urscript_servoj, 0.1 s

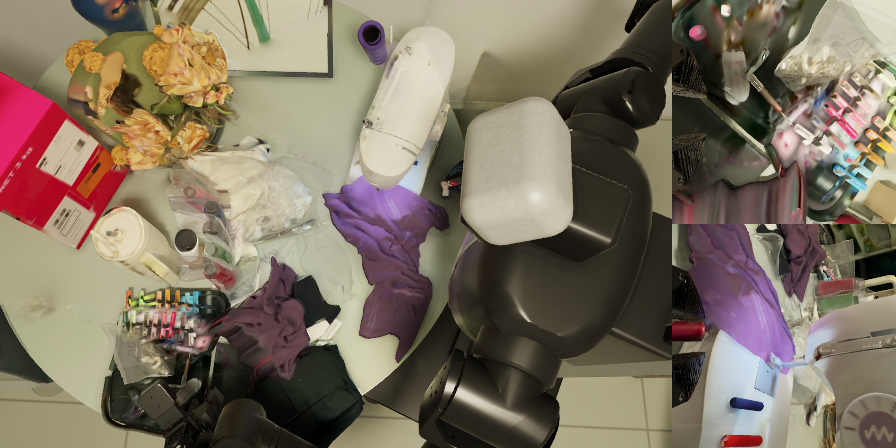R joints 58 -73 33 -110 -21 -49 -24, 141 -219 120, 75 52 -40, 52 -84 -12, 24. L joints -5 37 9 -105 -28 68 -80, 425 429 112, 34 -27 -90, -47 -88 9, 28. Camera 192 287 1258, 12 -26 -96, -90 -43 0
servoj([1.0167, -1.2817, 0.5691, -1.9215, -0.3699, -0.8552, -0.4269]) # right
rq_move(190) # right
servoj([-0.0853, 0.6422, 0.1513, -1.8281, -0.4971, 1.1921, -1.3927]) # left
rq_move(178) # left

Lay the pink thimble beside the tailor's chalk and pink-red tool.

servoj([1.0374, -1.3759, 0.5561, -1.9565, -0.4053, -0.8114, -0.4552]) # right
rq_move(234) # right
servoj([-0.1118, 0.6440, 0.1489, -1.7796, -0.4940, 1.1613, -1.3724]) # left
rq_move(179) # left
